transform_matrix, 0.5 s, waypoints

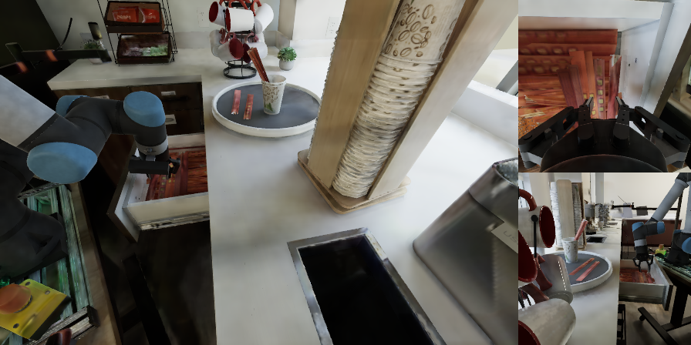R 336 59 -79, -5 34 -94, -86 46 21, 43. Camera 271 -527 403, 47 56 -68, 78 -63 2
matrix: -0.508 -0.860 -0.052 0.336 -0.819 0.464 0.338 0.059 -0.267 0.215 -0.940 -0.079; gripper: 0.043

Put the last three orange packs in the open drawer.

matrix: -0.509 -0.859 -0.053 0.335 -0.819 0.464 0.339 0.060 -0.266 0.216 -0.939 0.032
